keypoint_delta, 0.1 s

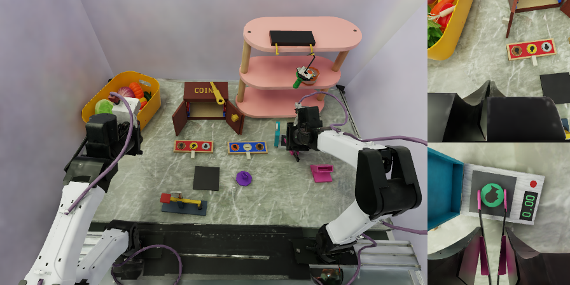R 313 795 512, 2 81 58, 100 -1 -3, 31. L -222 613 421, 15 50 85, 98 -1 -17, 0. Camera 846, 1 83 55, 100 -1 0

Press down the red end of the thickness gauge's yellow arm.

R500497500504499501495499501 L500500500
